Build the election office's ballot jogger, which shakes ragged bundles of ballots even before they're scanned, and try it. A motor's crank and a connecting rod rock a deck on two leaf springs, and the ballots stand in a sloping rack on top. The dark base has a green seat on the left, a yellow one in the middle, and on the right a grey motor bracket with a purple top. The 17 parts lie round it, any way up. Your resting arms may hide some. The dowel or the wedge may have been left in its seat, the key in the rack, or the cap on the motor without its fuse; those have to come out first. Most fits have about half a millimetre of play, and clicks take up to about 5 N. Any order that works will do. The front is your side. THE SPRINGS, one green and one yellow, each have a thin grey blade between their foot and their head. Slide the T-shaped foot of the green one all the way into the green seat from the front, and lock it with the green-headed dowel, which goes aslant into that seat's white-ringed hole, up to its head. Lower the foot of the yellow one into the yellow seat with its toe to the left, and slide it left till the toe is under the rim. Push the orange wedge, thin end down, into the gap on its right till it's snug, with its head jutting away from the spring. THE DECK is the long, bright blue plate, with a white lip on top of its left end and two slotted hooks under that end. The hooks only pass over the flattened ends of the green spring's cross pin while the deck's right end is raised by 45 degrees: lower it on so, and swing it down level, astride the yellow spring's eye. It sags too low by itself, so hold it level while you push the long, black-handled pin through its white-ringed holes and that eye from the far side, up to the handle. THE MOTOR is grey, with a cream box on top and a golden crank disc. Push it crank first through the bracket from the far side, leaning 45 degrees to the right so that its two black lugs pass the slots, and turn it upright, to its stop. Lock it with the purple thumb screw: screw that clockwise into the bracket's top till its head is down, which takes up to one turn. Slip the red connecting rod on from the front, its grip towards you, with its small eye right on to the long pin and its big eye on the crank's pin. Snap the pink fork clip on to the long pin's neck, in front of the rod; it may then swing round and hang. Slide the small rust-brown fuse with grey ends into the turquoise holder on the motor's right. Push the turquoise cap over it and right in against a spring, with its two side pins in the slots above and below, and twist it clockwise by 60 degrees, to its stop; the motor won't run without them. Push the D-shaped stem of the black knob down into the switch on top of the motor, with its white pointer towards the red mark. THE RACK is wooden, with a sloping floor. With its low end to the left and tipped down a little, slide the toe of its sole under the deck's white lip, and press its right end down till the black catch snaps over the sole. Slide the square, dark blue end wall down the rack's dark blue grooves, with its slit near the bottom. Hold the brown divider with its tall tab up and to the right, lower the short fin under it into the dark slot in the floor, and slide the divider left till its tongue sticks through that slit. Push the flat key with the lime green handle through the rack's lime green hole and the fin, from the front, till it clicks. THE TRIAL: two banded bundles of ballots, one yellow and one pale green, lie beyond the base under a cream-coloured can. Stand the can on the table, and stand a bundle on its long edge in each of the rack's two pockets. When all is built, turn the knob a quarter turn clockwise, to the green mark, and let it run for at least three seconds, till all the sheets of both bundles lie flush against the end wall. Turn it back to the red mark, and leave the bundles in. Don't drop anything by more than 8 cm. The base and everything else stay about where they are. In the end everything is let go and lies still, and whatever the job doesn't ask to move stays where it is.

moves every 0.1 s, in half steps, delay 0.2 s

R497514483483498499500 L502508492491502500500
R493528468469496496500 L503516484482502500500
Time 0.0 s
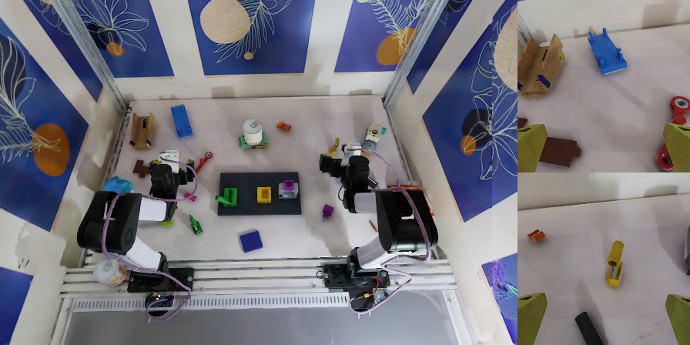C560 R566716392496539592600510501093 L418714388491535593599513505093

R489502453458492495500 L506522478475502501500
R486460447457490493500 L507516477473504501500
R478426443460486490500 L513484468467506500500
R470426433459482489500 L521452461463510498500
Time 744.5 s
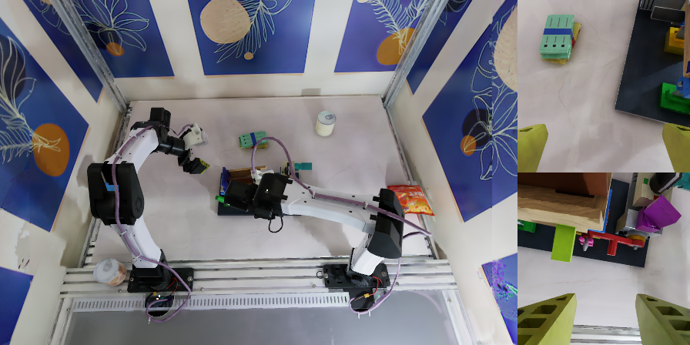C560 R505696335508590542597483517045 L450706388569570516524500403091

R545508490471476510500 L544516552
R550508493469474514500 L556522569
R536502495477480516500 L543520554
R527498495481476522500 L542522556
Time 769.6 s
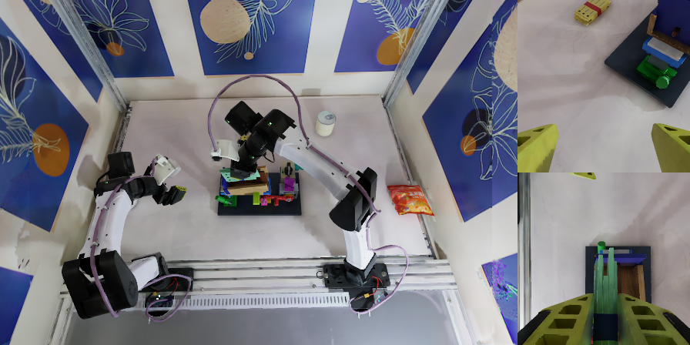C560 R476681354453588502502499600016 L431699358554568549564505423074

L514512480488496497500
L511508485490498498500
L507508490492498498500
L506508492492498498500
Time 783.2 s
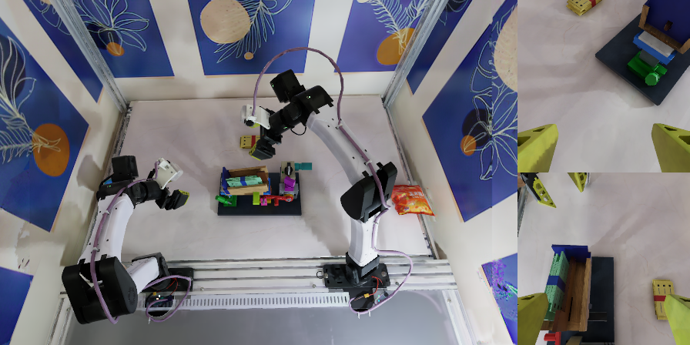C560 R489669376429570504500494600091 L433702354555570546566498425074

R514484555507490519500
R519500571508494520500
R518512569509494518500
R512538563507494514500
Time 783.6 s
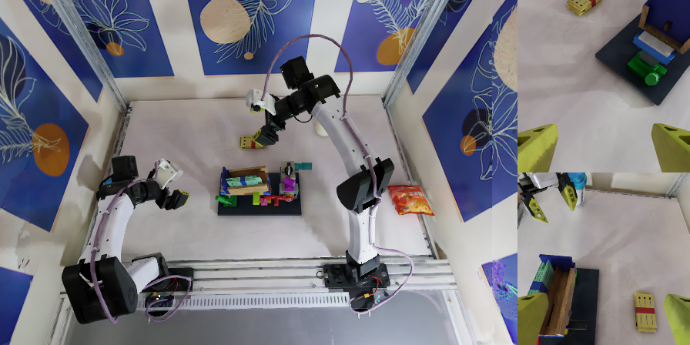C560 R490663384421561505498489599091 L433702354555570546566498425074

R505554560509494513500
R505572560508494511500
R504566546506494507500
R506566547504496506500
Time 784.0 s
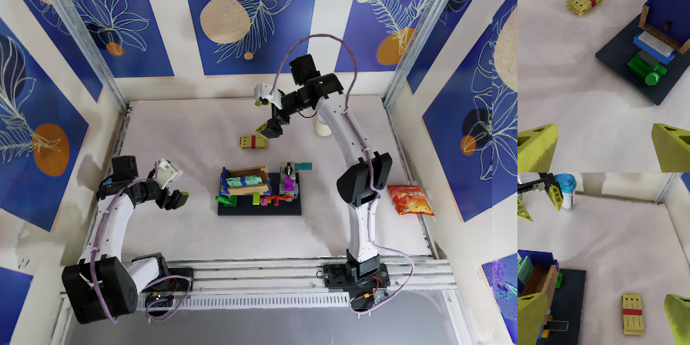C560 R492667393417556506499488599091 L433702354555570546566498425074

R508574544501496507500
R512592545498496508500
R510584540497496505500
R511586543497496505500
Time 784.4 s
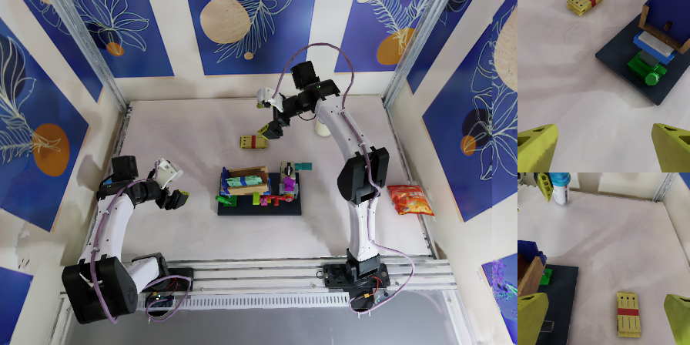C560 R493676398416553506499487599091 L433702354555570546566498425074

R511582543498496508500
R513592542497494507500
R512582535497496507500
R514588536495496506500
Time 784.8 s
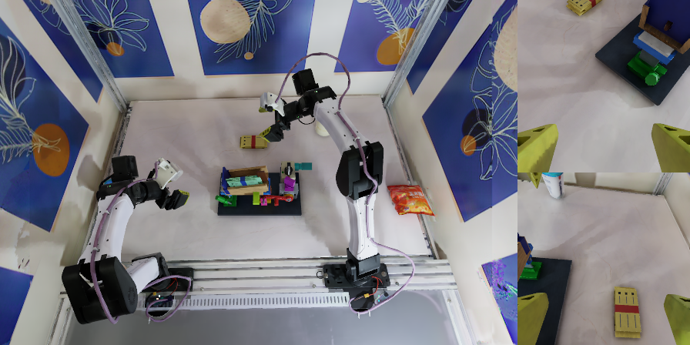C560 R495686404414551505499489599091 L433702354555570546566498425074

R512586535497496507500
R514594540496496509500
R513580533497496507500
R515580534497498507500
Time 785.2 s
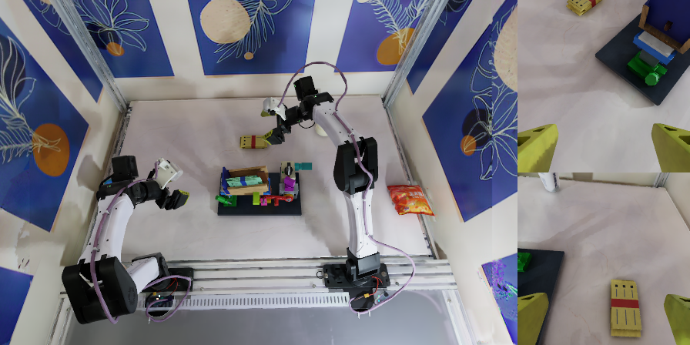C560 R496697409413549503499492600091 L433702354555570546566498425074

R514574536498498508500
R513580542499498511500
R513568537500498509500
R511568536501498507500
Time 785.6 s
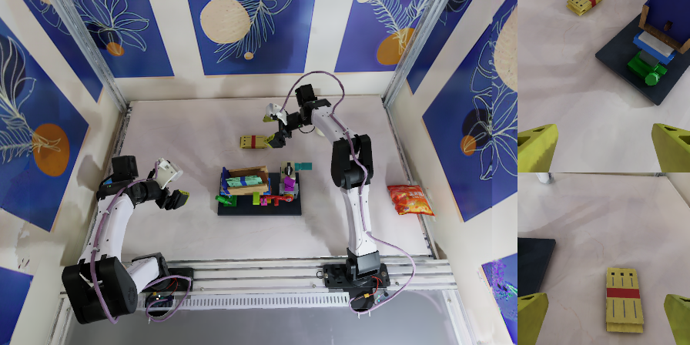C560 R498709413412547502500496600091 L433702354555570546566498425074

R506558534503498508500
R503554535503498508500
R505552527501500507500
R499546520
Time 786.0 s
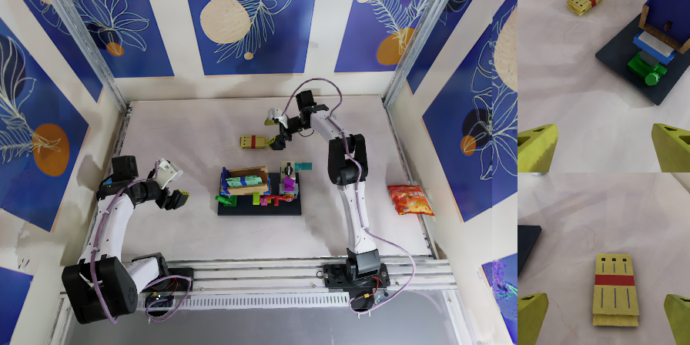C560 R499719418411545501501498600091 L433702354555570546566498425074

R494538513
R489534510
R488536506495498502500
R488540503493498501500
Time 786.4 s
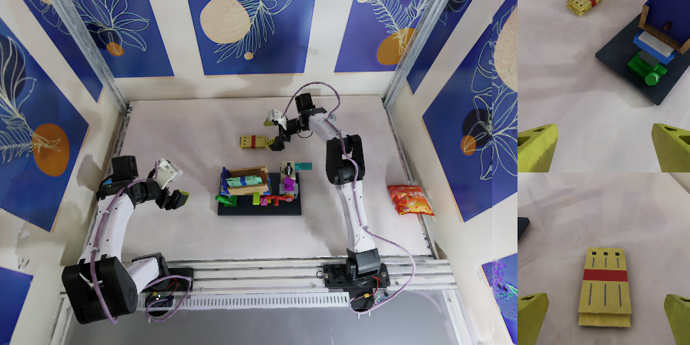C560 R498723421410544503501495600091 L433702354555570546566498425074

R488536501493498501500
R486532493491498500500
R482528491493496501500
R480528491494496499500
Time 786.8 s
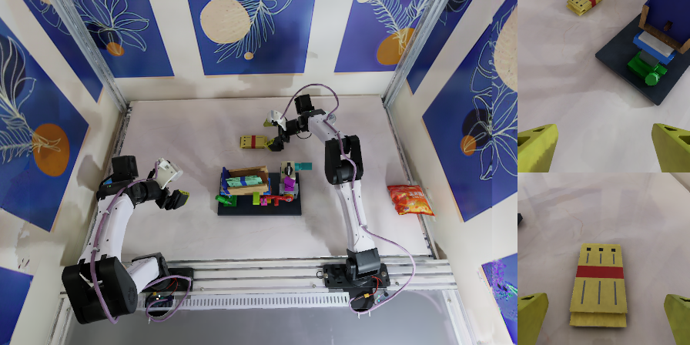C560 R498726422410544503502496600091 L433702354555570546566498425074

R482528491494496499500
R488526492494498499500
R493522497
R495522497
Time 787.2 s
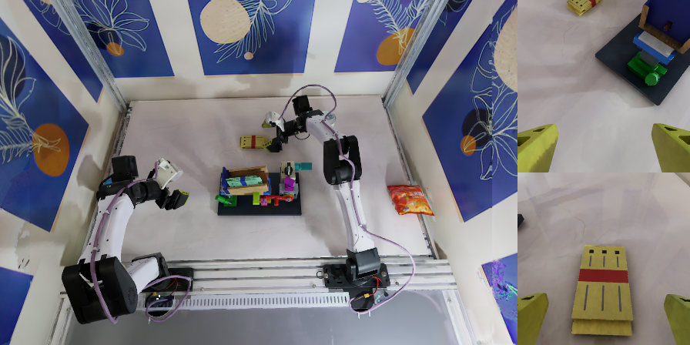C560 R496727421410544502500497600091 L433702354555570546566498425074

R495522496
R495524496
R495522496
R495516497
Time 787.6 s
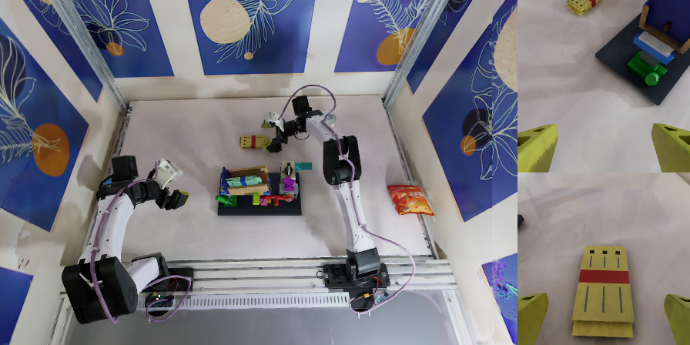C560 R496728421410544502501498600091 L433702354555570546566498425074

R496506498
R497496501
R499492502
R502494501
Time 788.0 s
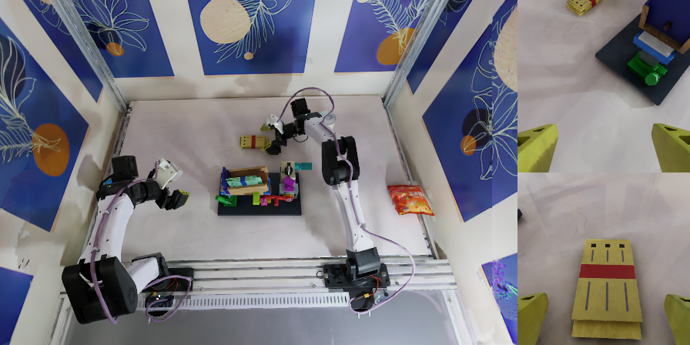C560 R495731420410544500500500600091 L433702354555570546566498425074

R502496501
hold
hold
R496500503499502502500
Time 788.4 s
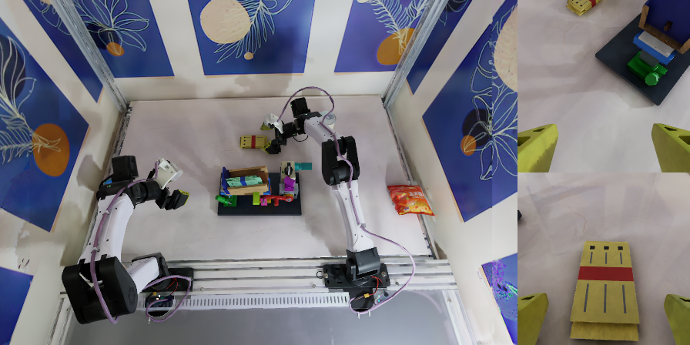C560 R495730421410544501500499600091 L433702354555570546566498425074

R493500506
R483504507501504503500
R475510506
R468516502
R468524498
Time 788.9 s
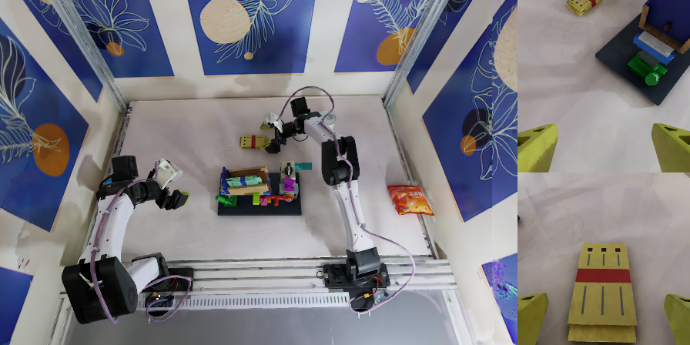C560 R494729422410543502501499600091 L433702354555570546566498425074

R477530498496502498500
R486536498495504496500
R489538499495504496500
R488534501
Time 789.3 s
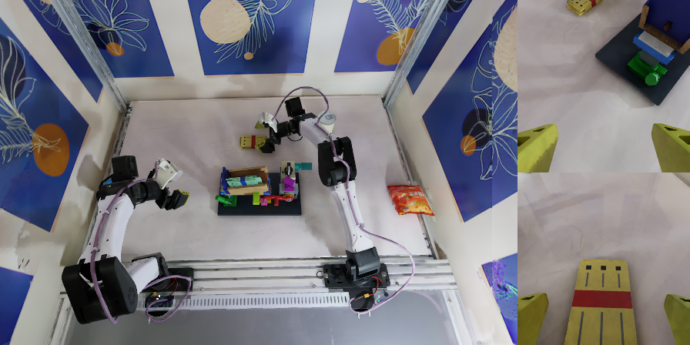C560 R489729421409541501501498600091 L433702354555570546566498425074

R488534501
R487534498
R491532500
R496530500
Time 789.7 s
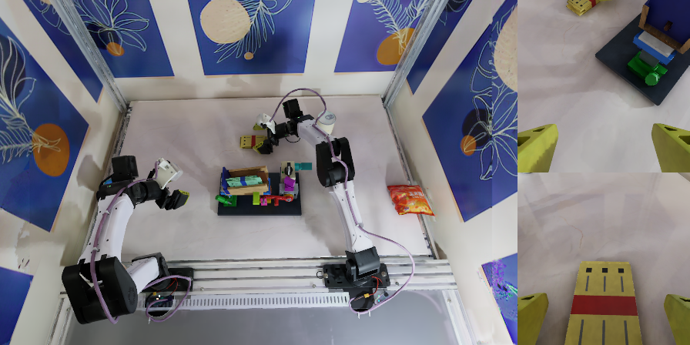C560 R487730421409541501501500600091 L433702354555570546566498425074

R500532500500502496500
R502532501498502495500
R503532499498502495500
R502528501500502496500
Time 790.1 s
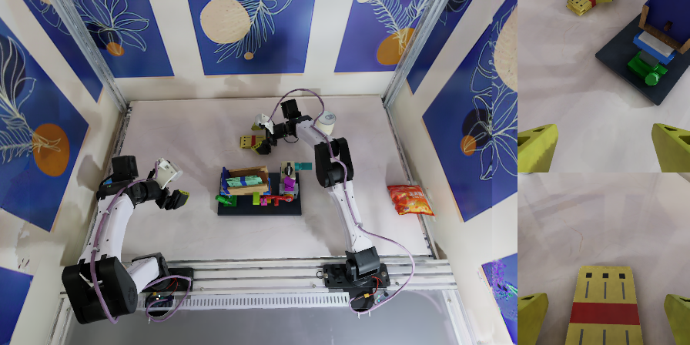C560 R486731421409541501501499600091 L433702354555570546566498425074

R502520501
R501516503
R502516501
R501514498
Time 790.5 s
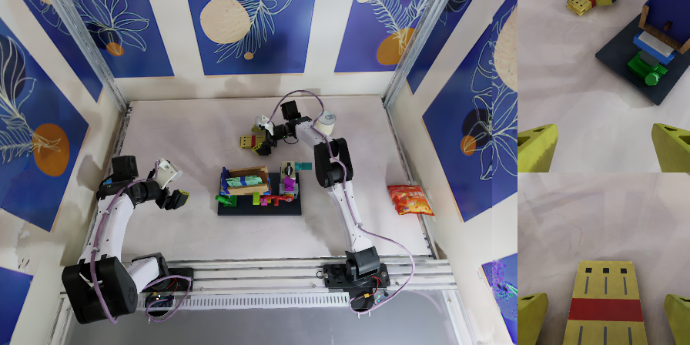C560 R486732421409542501501500600091 L433702354555570546566498425074

R501512498
R501508498
R499504497
hold
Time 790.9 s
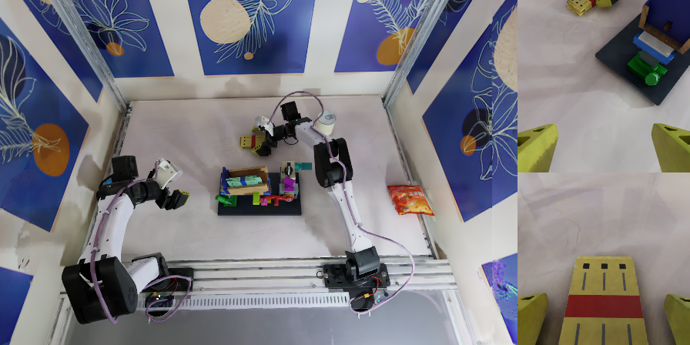C560 R486734421410543502502500600091 L433702354555570546566498425074

hold
hold
R502496501
R502496501
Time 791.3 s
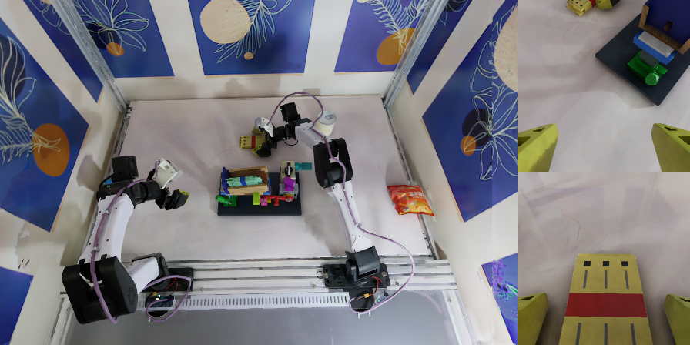C560 R486735421410543501502500600091 L433702354555570546566498425074

R500496500500500500460
R500496500500500500460
R500496500500500500460
R502496501500500500460
R500496500500500500460
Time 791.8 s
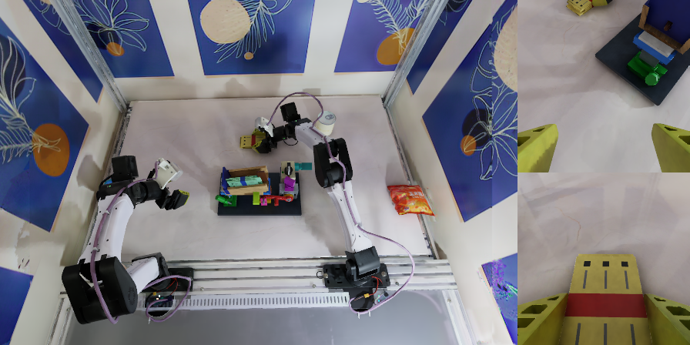C560 R486735421410543501502500600056 L433702354555570546566498425074

R500496500500500500460
hold
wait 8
R501490498498500499490 L507494499500506500472
R502484496496502498490 L515486496502514501472
